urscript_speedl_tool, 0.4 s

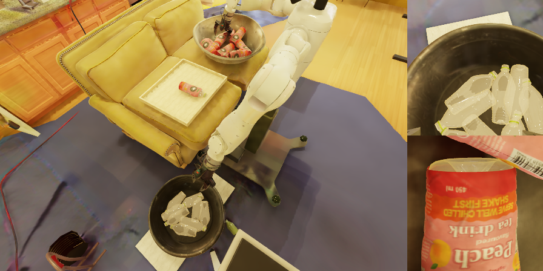R 125 842 1464, -23 96 16, -87 -28 41, 84. L -48 932 273, -40 84 -36, -63 4 78, 55. Camera 1127, -2 85 52, 100 2 0

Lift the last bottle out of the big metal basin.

speedl(in_tool([-0.014, -0.013, 0.049, 0.01, -0.02, 0.01]), a=5) # right
rq_move(1) # right
speedl(in_tool([-0.010, 0.030, -0.027, -0.16, -0.01, 0.08]), a=5) # left
rq_move(87) # left
